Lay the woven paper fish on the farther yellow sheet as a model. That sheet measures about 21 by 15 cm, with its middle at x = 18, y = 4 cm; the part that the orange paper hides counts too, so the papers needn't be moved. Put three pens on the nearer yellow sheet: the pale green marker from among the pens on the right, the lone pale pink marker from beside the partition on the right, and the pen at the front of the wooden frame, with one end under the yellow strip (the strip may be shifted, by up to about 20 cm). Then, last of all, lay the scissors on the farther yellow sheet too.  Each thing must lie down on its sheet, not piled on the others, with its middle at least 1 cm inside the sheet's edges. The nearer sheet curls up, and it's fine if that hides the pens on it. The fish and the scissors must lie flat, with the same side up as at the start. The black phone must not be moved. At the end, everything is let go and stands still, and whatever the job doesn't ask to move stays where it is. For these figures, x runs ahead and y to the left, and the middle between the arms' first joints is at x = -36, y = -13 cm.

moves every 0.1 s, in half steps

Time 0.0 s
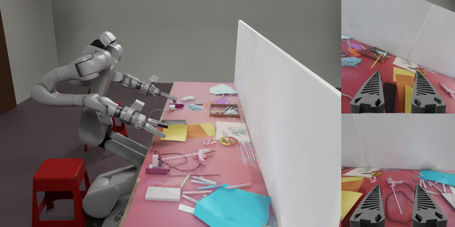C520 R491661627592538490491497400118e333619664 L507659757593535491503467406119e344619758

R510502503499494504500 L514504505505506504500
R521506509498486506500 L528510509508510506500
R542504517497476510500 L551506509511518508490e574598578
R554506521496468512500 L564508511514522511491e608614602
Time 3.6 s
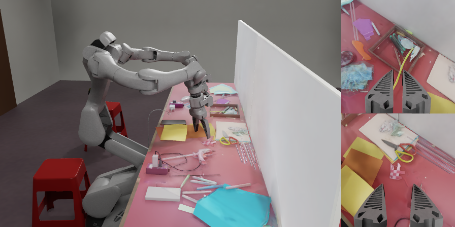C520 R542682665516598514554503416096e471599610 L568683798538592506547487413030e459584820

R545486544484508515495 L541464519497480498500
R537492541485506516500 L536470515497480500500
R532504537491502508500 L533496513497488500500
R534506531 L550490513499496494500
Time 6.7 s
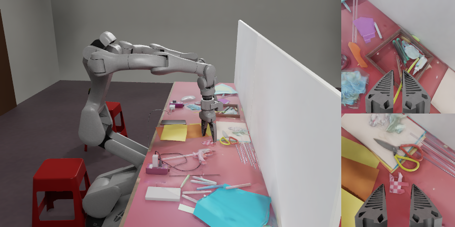C520 R552693674508600505551500414093e482586638 L579689804537592509556486418029e472579812

R504514498e501498516
R501516498e501496516
R510504507
R511504506
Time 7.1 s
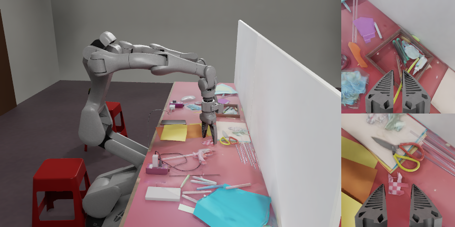C520 R553695673507600505551500414093e482586640 L579689804537592509556486418029e472579812

R510508500500502500500
R500514500
R494516498
R494516498
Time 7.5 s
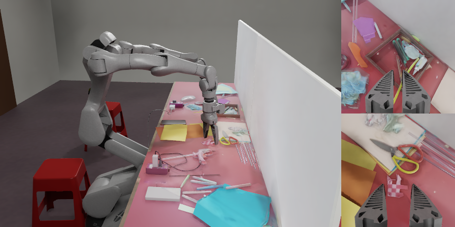C520 R554696673508600505550501413093e482587642 L579689804537592509556486418029e472579812

R496514499e500498507
R494512501e501494506
R502500507
R504500505
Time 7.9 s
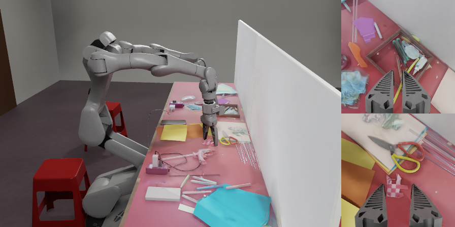C520 R554698673507600505550501413093e482587642 L579689804537592509556486418029e472579812

hold
R499504502
R497506500
R498506499
R498506499
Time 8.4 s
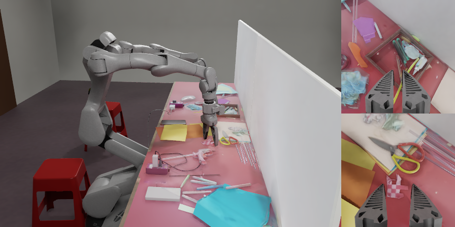C520 R554698673507600505550501413093e482587643 L579689804537592509556486418029e472579812

R497508500
R497510500
R497510500
R497508500e501494506
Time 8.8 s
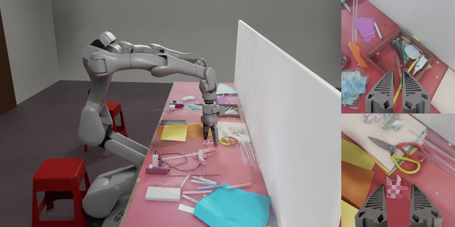C520 R554699673507600505550501413093e482588643 L579689804537592509556486418029e472579812

R497506500e500492503
R502498507
R502500507
R502500504
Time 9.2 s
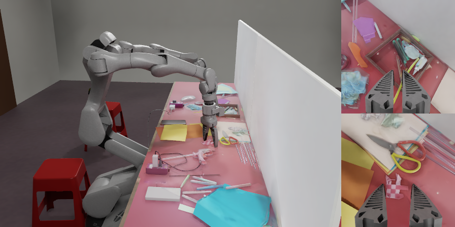C520 R554700673507600504550500414093e482587643 L579689804537592509556486418029e472579812

hold
R499504502
R499504502
R497506500
R498506499
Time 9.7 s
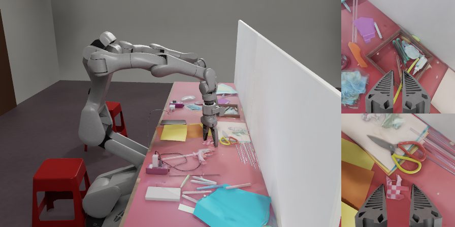C520 R554700674507600505550501414093e482587644 L579689804537592509556486418029e472579812

R500504500
R500500500
hold
hold
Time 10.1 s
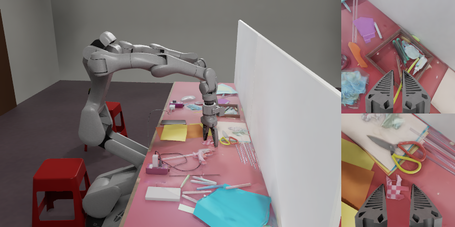C520 R554700674507600505550501413093e482588644 L579689804537592509556486418029e472579812

hold
R498500499
R497500498498498499500
R497500498
hold
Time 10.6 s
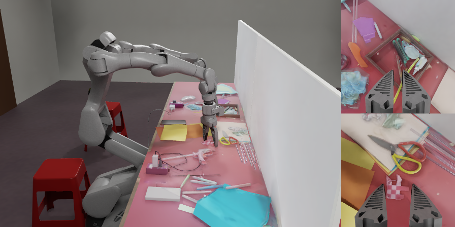C520 R554700674508600505551500414093e482586643 L579689804537592509556486418029e472579812

hold
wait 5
R495500496
R492498497
R492498497
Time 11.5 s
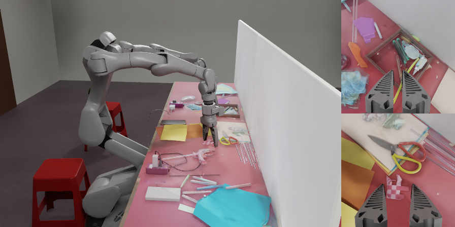C520 R554700674508600505551500414093e482586642 L579689804537592509556486418029e472579812

R494498495
R495500496
R494500498
R494498498
R497498498
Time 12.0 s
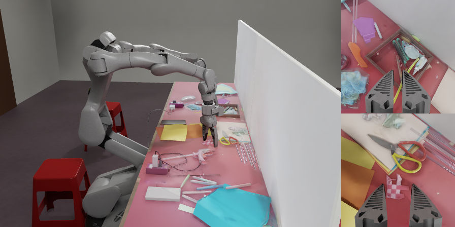C520 R554700673508600504551500414093e482585641 L579689804537592509556486418029e472579812

R497500498
hold
hold
hold
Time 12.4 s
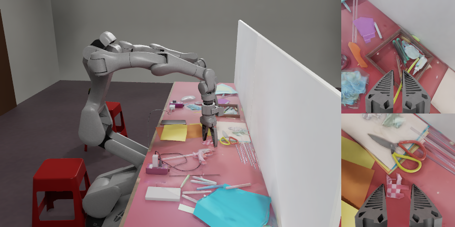C520 R553700673508600504551500414093e482585641 L579689804537592509556486418029e472579812

R500500500502500501474
R500500500502500501474
R501500498499500502489
R497502500499500502491
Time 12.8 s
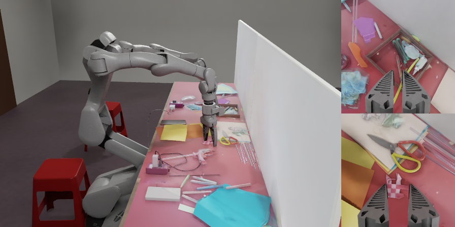C520 R553699673507600504551500414077e482586642 L579689804537592509556486418029e472579812

R498502503500500500492
R499500502500500500492
R499488504
R499474504
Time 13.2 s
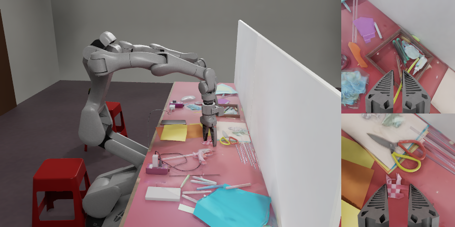C520 R553699673507600504551500414077e482585642 L579689804537592509556486418029e472579812

R499452512
R501434518
R501442516
R503456510
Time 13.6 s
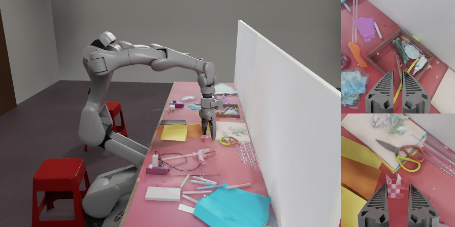C520 R551690676506600504551500414077e483579642 L579689804537592509556486418029e472579812

R504474505
R505486504
R504492501
R504494501
R504494501
R504494501
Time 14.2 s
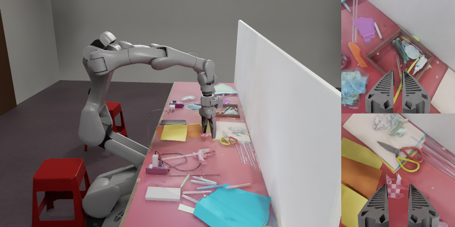C520 R552688676507600504551500414076e483578642 L579689804537592509556486418029e472579812

R504494501
R504496501
hold
hold
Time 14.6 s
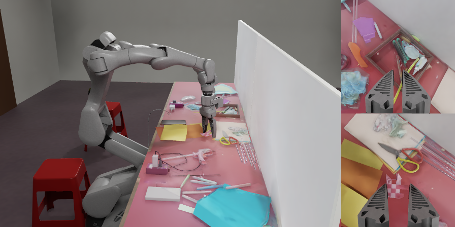C520 R552688677507600504551500414076e483578642 L579689804537592509556486418029e472579812

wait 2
L502502501
L506504502
L506508502
L506508502
